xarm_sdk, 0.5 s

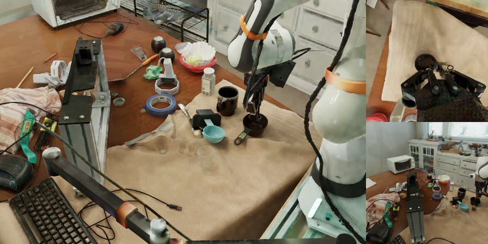R 328 -191 92, -13 6 -99, -19 98 8, 22. Camera -118 763 948, 46 -60 -65, -79 -61 0
arm.set_servo_cartesian([328.1, -191.0, 92.0, 175.3, -6.5, -168.3])
arm.set_gripper_position(216)

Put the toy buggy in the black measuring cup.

arm.set_servo_cartesian([336.5, -216.4, 88.4, 175.2, -5.4, -169.3])
arm.set_gripper_position(3)
